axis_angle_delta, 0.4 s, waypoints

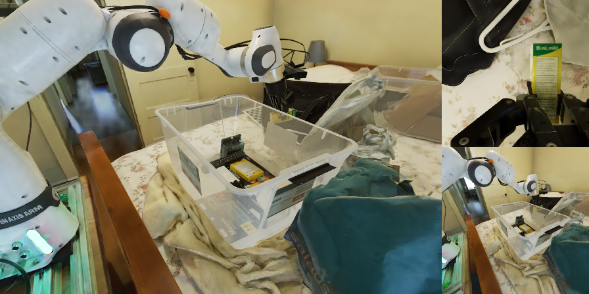R 853 46 185, 30 -7 -95, -33 -94 -3, 21. Camera 195 -553 544, 44 74 -50, 85 -53 -4

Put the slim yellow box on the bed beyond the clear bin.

position: 0.2 1.3 -3.7; rotation: 0.93 0.35 0.02 1.4; gripper: 0.0
